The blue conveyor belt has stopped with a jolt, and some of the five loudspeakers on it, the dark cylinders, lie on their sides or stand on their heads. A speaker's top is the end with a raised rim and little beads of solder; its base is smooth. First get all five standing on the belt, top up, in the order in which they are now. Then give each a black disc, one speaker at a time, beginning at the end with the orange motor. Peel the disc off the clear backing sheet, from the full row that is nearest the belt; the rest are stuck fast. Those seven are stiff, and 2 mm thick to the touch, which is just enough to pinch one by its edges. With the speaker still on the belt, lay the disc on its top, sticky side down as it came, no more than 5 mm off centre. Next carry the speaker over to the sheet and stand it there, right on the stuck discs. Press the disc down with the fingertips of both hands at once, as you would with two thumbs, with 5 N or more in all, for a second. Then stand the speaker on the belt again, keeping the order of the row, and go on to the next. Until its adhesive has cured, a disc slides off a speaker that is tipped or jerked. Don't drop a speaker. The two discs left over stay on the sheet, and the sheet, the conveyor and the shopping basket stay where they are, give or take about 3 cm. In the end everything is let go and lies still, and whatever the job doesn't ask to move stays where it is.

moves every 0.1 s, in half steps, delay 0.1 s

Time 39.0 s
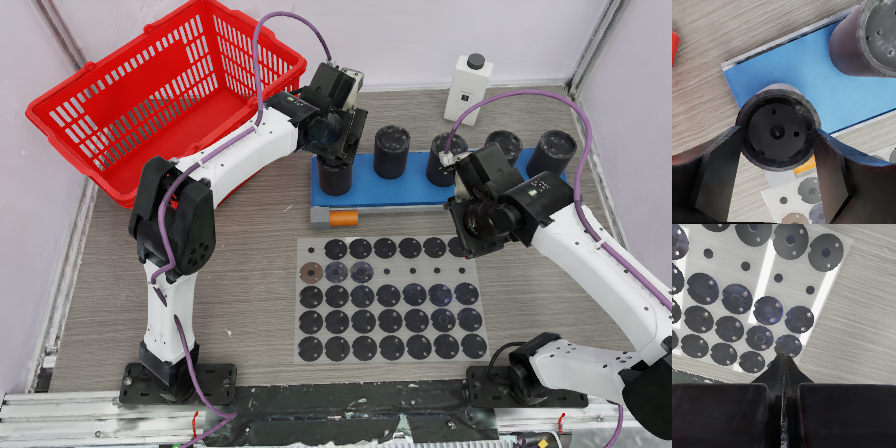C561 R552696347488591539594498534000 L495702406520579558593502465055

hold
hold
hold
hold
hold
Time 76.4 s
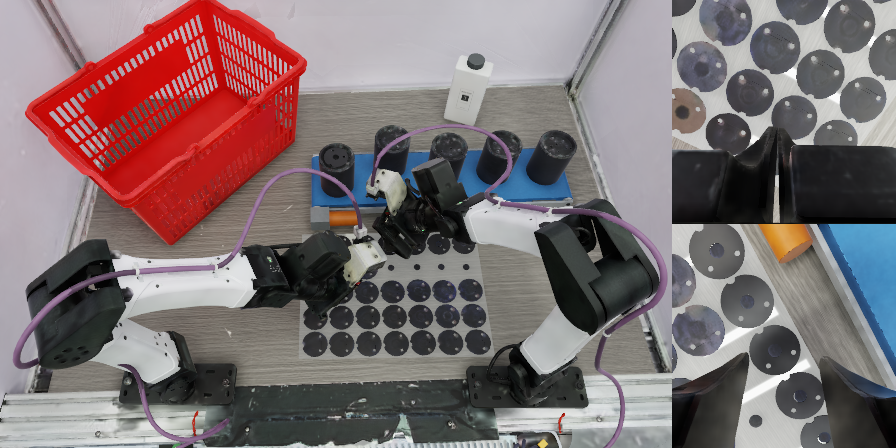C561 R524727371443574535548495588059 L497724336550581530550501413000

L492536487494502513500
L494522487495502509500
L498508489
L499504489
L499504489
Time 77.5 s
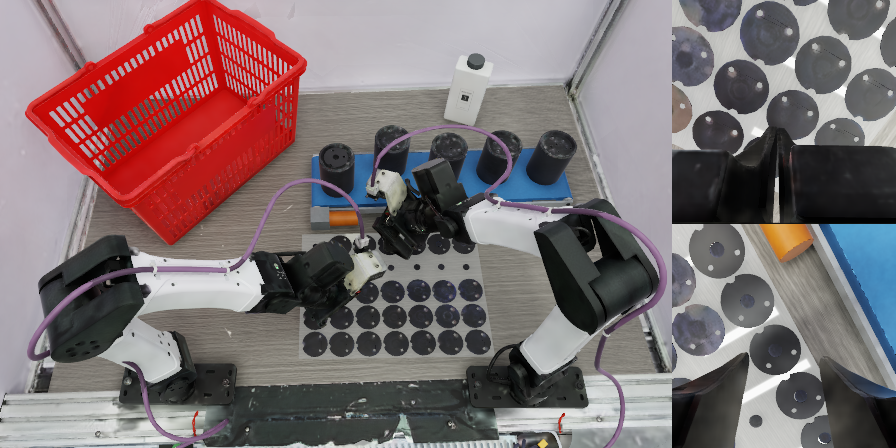C561 R524727371443574535548495588059 L496729335546584528549502413000

L497502497
hold
hold
hold
hold
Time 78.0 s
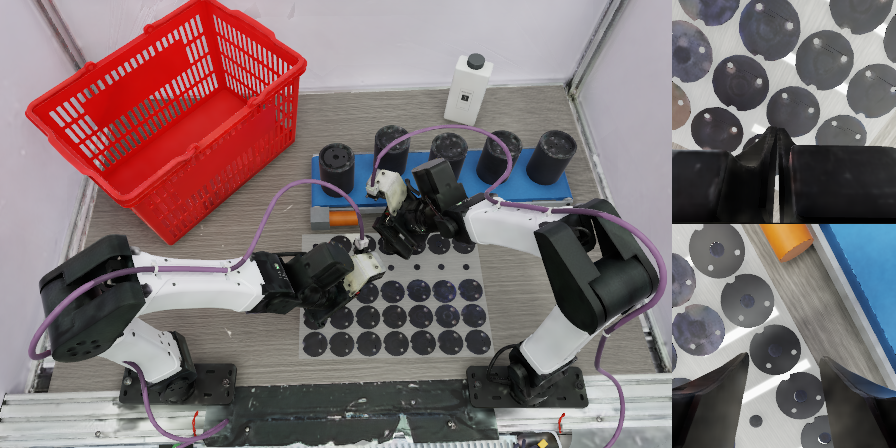C561 R524727371443574535548495588059 L495729334545585528549502413000

hold
R494508500496500499500 L498512499499500504500
R485518499492502497500 L493524496496500507500
R486524497491500495500 L489532494494500511500
R487520500493502496500 L489532494494500511500
R488508504497500497500 L487526494495500509500
R487504506499500497500 L485520493496500507500
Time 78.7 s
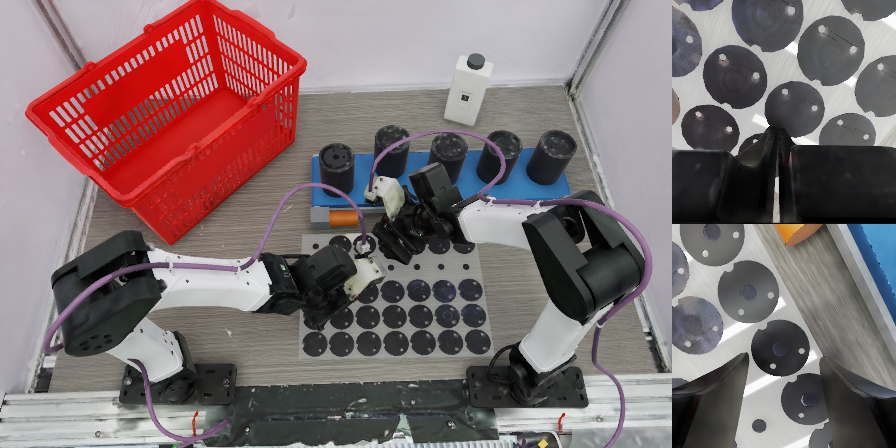C561 R525732369445577531548499588059 L494734334540588526549503413000

R490508503497500497500 L487516494496500505500
R494512500495502496500 L487516494496500505500
R495510496495502496500 L487516494496500507500
R497512495493502496500 L487516494496500507500
R497510495493502496500 L487516494496500507500
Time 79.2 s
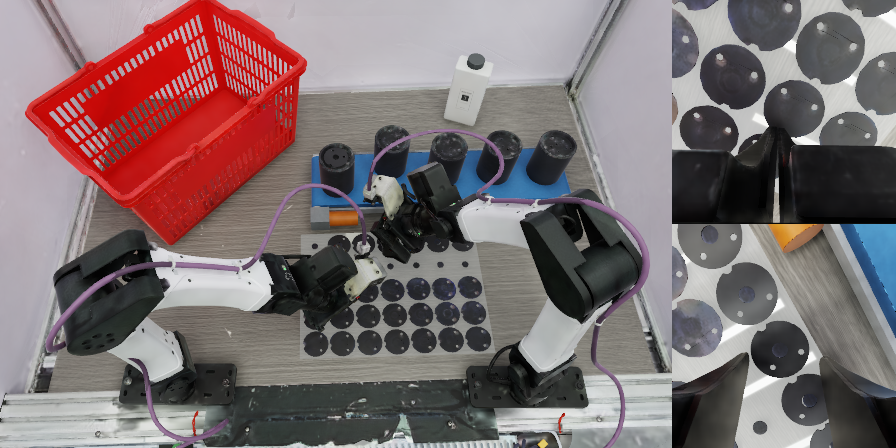C561 R524732370445577532548498588059 L494734334540588526549503413000

R497510495493502496500 L487514494496502507500
R497510495493502496500 L488514492496502505500
R497510495493502496500 L488514492496502505500
R498510493493500496500 L488514492496502507500
R501512490493500496500 L486516491496502507500
R503512486493500496500 L486514491496502507500
R503510486493500496500 L486514491496502507500
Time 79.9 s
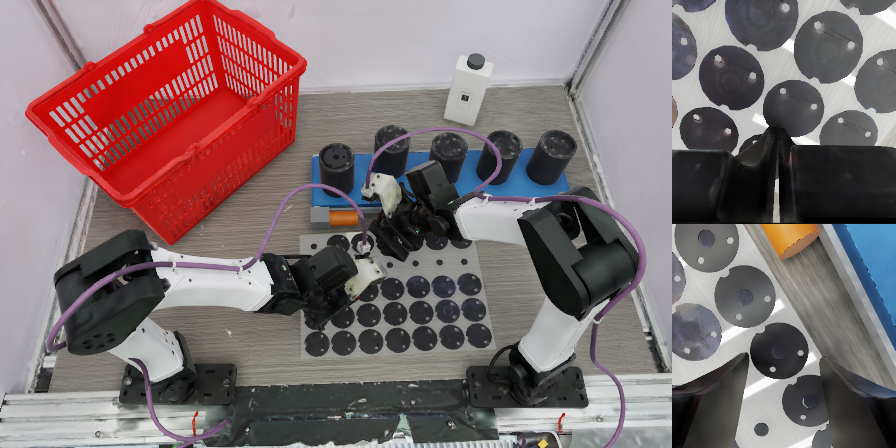C561 R523732371445577532548498588059 L494734334541588526549503413000

R504510487493500496500 L486514491496502507500
R504510487493500496500 L487514489496502507500
R504510487494500498500 L487514489496502507500
R504510487 L486514491496502507500
R504510487 L486514491496500507500
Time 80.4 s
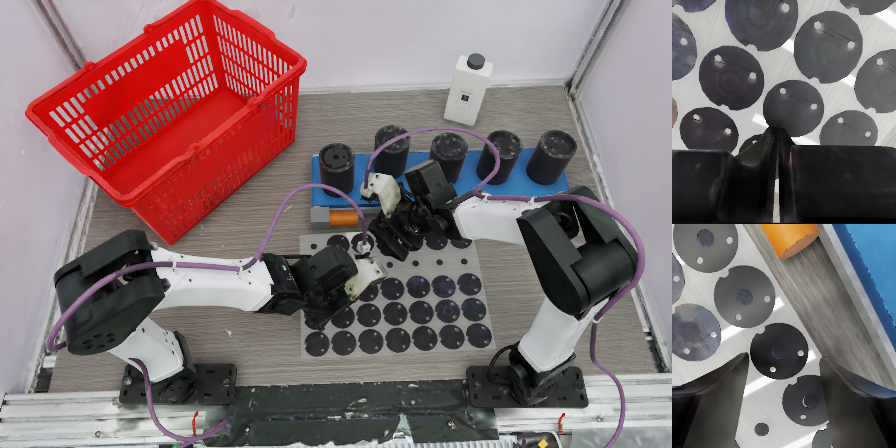C561 R523732371446578532548498588059 L494734334541588526549503413000

R504510487494500498481 L486514491496502507500
R504510489494500498481 L486514491496502507500
R504510487494500498485 L485514493496502507500
R503510486 L486514491496502507500
R503510486 L486514491496502507500
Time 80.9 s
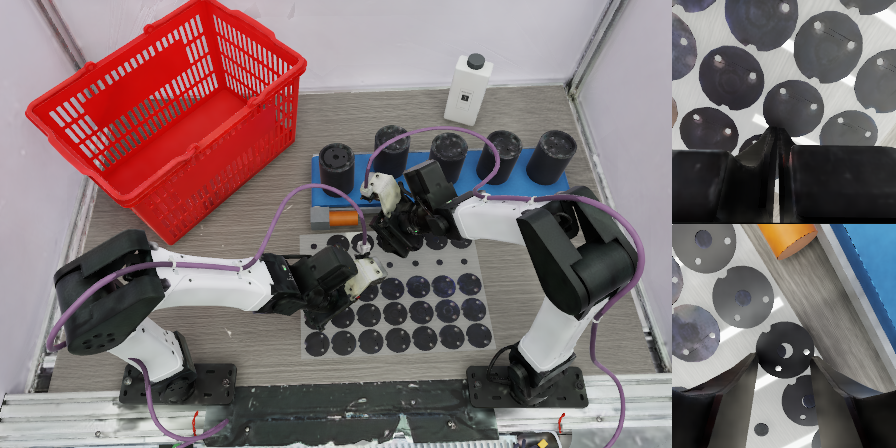C561 R523732372446578532549498587043 L494734334541588526549503413000

R503508486 L487514489496502507500
R499496497502498501506 L486514491496502507500
R495482509507498504500 L486514491496502507500
R494460511511498506500 L486514491496500507500
R495442509515498507500 L487514489496502507500
R498410512515502507500 L486514491496502507500
R499378521515504507500 L486514491496502507500
R500338563521518507500 L496500499500500500500
R500306608527528507500 L505488504504500495500
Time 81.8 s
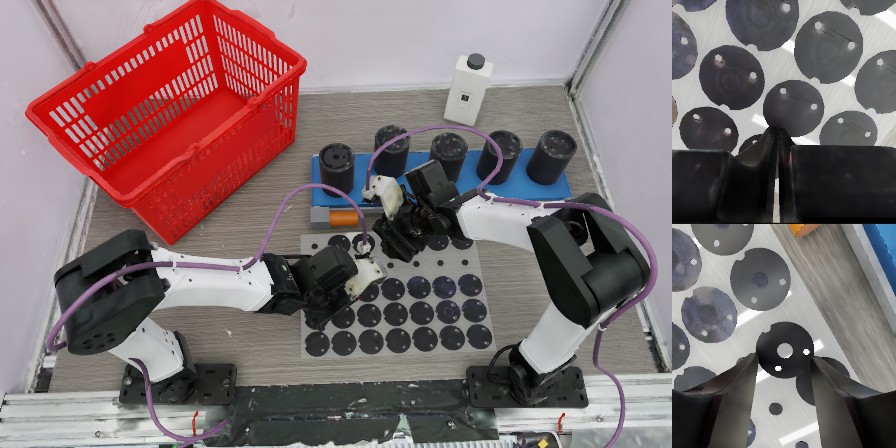C561 R525728367449581528549502587043 L494734334541588526549503413000

R504294637529540508500 L509468505506500489500
R514300640525544506500 L510448508508500484500
R523326643517548506500 L504426508507496485500
R525354646509550503500 L499406508507494485500
R521400655507548504500 L468398519503478491500
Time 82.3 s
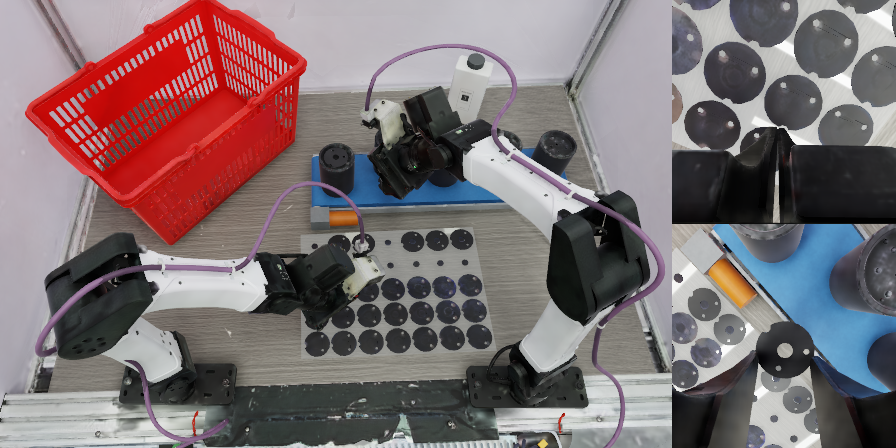C561 R523699388455578543566497575043 L493731333542587526549502413000

R521430663510546508500 L444390534499462496500
R515464644518534510500 L409392551496444499500
R511480624526524511500 L383396558494434504500
R512488578525514508500 L365404556492430510500
R506480557527508507500 L360406552491432514500
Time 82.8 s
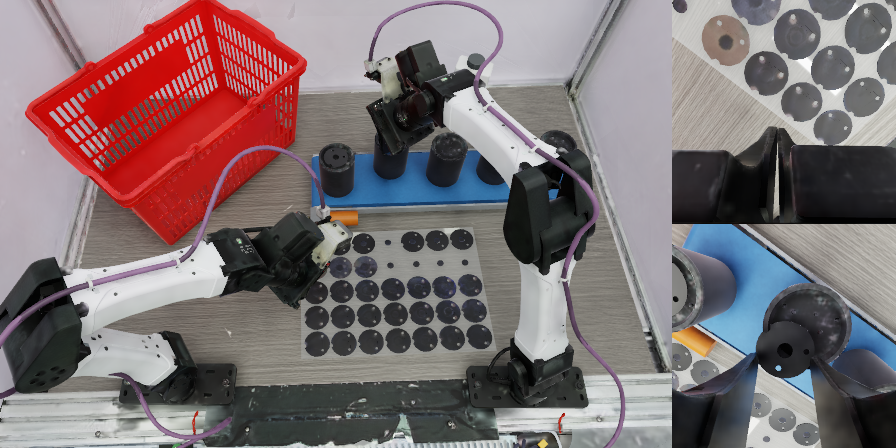C561 R525701408466583544581502559043 L479716339534588532570499429000

R505468553529506508500 L368406546493438515500
R507468549527504507500 L375408540494446513500
R507468549525504506500 L405422531499460508500
R507468549525504506500 L430432527505472504500
R507468549525504506500 L463450515508486501500
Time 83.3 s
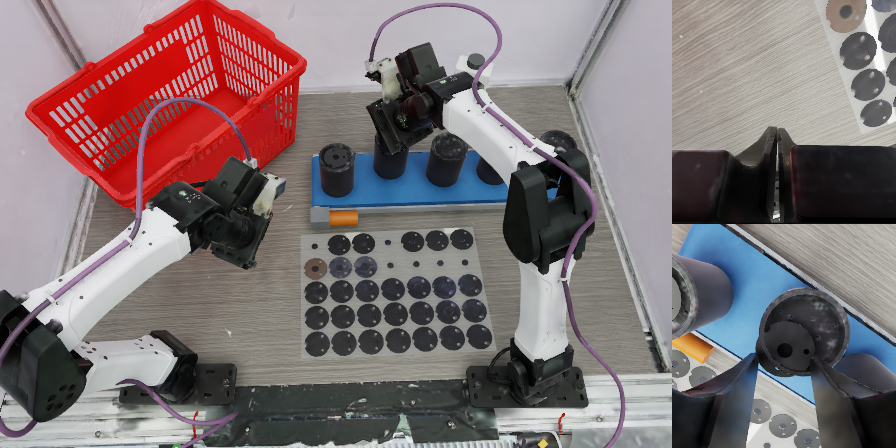C561 R525702408466582545581502558043 L457703348514593534592501460000

R507468547525504506500 L481458513511494499500
R507468547525504506500 L491464514513498498500
R507468547525504506500 L495464515514500496500
R507468547525504506500 L498462518516500497500
R507468547525504506500 L498462518516500497500
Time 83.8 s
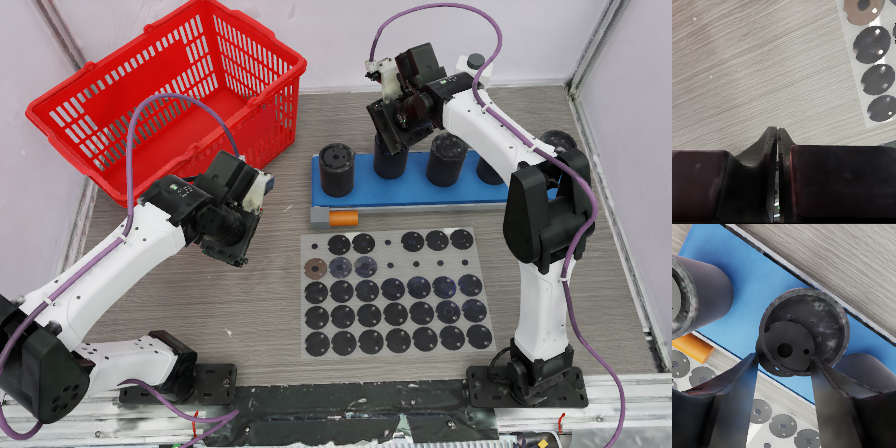C561 R525702409466582546581502558043 L453702347511594532593501464000

R507468547525504506500 L499466516516500497500
R507468547523504506500 L498480512511500499500
R507468547523504506500 L496494507
R507468547523502506500 L499502504
R507468547523502506500 L499502504
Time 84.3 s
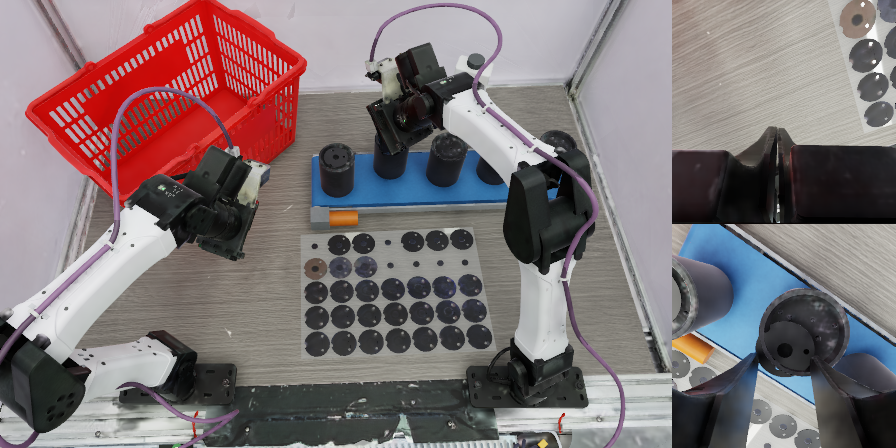C561 R525702409466582546582502558043 L453697349513592538593502464000

R507468547523504506500
R507468547523504506500
R507468547523504506500
R507468547525502506500
R500500500500500500500 L500500500
hold
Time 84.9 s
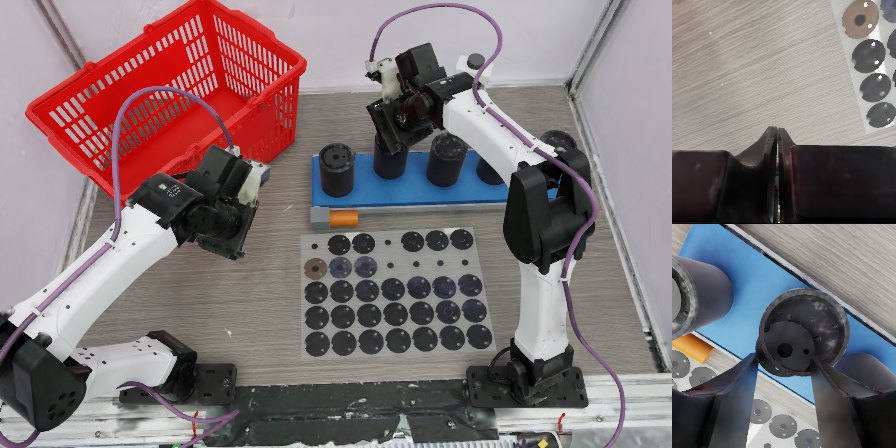C561 R525702409466582546582502558043 L453698349512592538593503464000

hold
R505498504
R506478519511502504500
R506460534521504505500
R510456539523504506500
R513454542525506506500
R514462541524506504500
R512470538522504503500
R511476537520504503500
R511482537518504504500
R509484537518504504500
R509486537518504502500
R511486537518504502500
R511486537518504502500
R511486537518504502500
R509486537518502502500
R509486537518502504500
R509486537518502504500
R509486537518504502500
R511486537518504502500
R511486537518504502500
R511486537518504502500
R509486537518502502500
R509486537518502502500
R509486537518502504500
R511478537516502501500
R513470536516502501500
R513464542516502501500
R515458549518504502500
R516468552518504502500
R518476553520504503500
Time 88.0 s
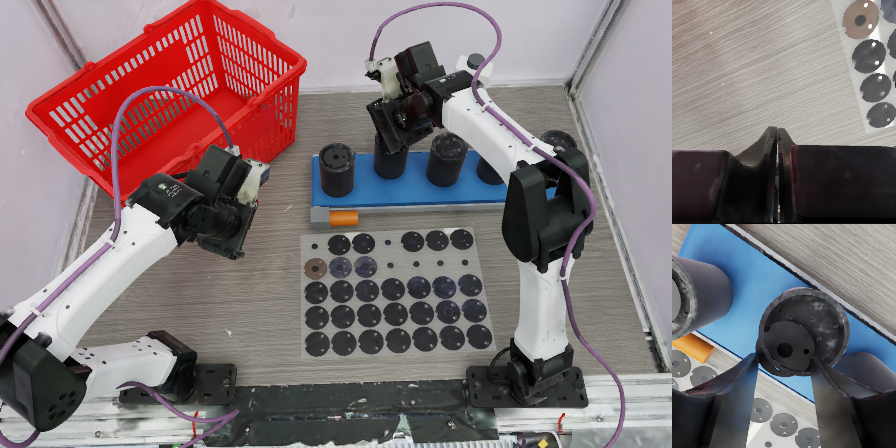C561 R525702409467583545582502557043 L453697349512592538593503464000

R518476553522504503500
R516476552522502503500
R516476552522504503500
R516476552522504503500
R516476552520504503500
R516476552522504503500
R515476549520502503500
R513476549520502503500
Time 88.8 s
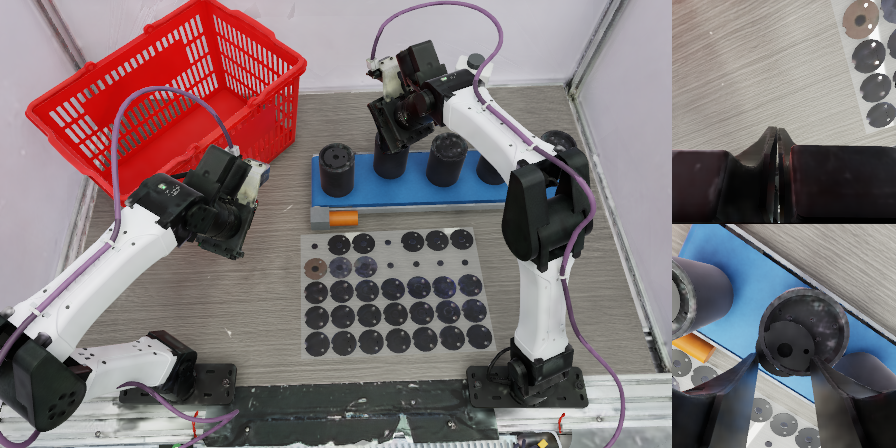C561 R525701409466583544582503557043 L453697349512592538593503464000

R513476549520504503500
R513476549521504501500
R513476549521504501500
R513476549521504501500
R513476549521504501500
R513476549521504501500
R513476549521504501500
R513478549521504501500
R500500500500500500500
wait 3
R503490505
R503480510504500499500
R502464526515500501500
R502450543526502505500
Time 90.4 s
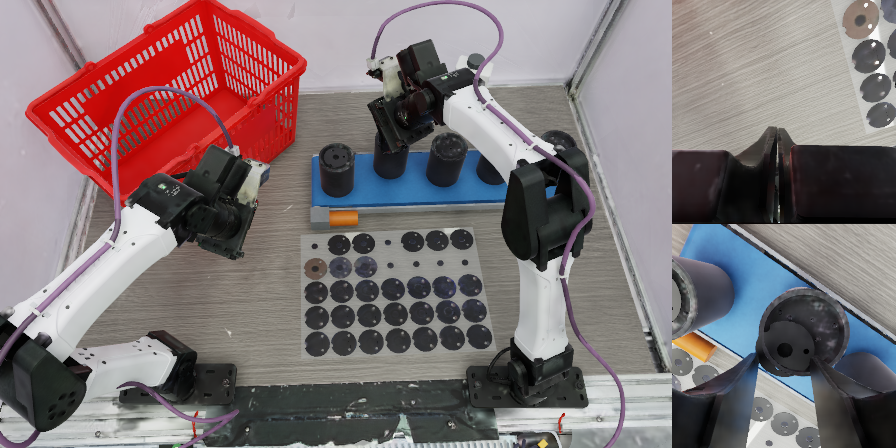C561 R525701409465583544582504558043 L453697349512592538593503464000

R506464540525502502500
R511478535523502501500
R511480535523502501500
R509478535523502501500
R509478535521502501500
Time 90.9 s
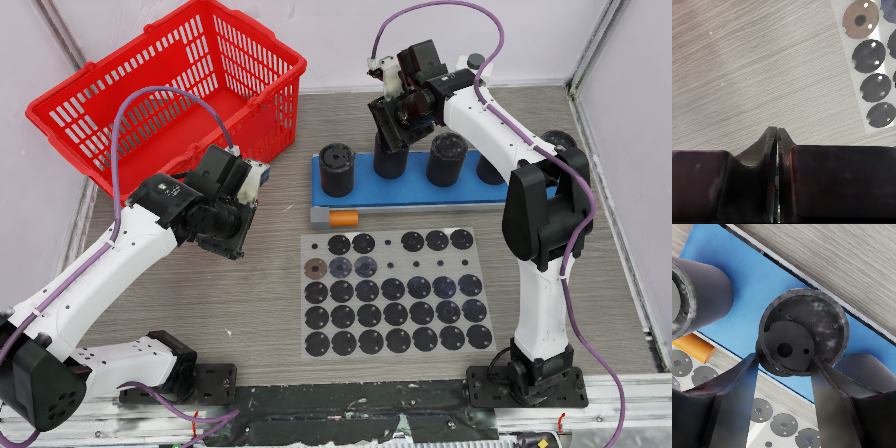C561 R525701409465583544582504557043 L453697349512592538593503464000

R509480535519502500500
R509480535519502500500
R509480535519502500500
R509478535519502500500
R509478535519502500500
R509478535519502500500
R509478535519502500500
R509480535519502500500
R509478535519502500500
R509478535519502500500
R510470533519502500500
R512462534519502500500
R511460542519502500500
R513460549521502501500
R513468549521502501500
R512480544521500501500
R509482543519500500500
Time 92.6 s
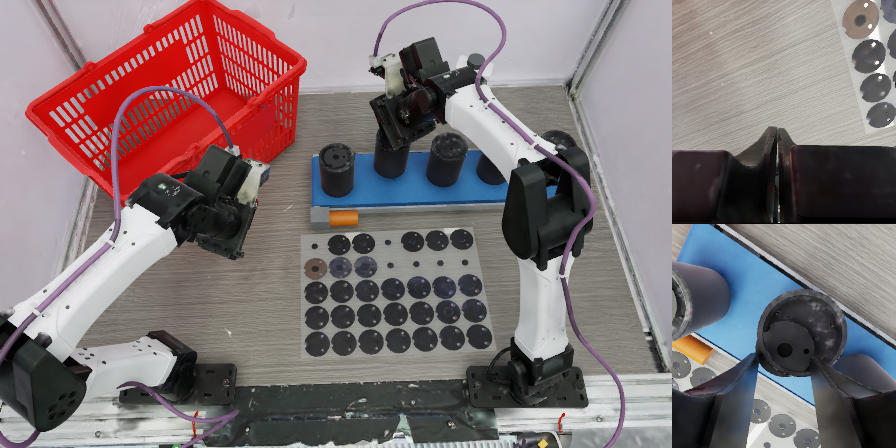C561 R526701410465582545582504557043 L453697349512592538593503464000

R509480543519500500500
R509480541522500499500
R509480543522500499500
R509480541522500499500
R509480543522500499500
R509480541520502498500
R509480541519502500500
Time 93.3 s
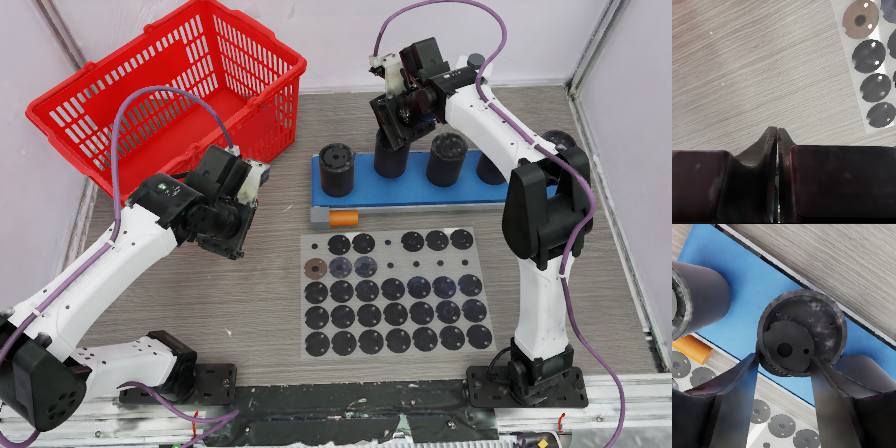C561 R526701410465582545582504557043 L453697349512592538593503464000

R509480541519502500500
R509480541519502500500
R507482541520502498500
R507482541520502498500
R508482539520502498500
R508482539520502498500
R508482539520502498500
R508482539520502498500
R508482539520502498500
R509482537518502498500
R509482537518502498500
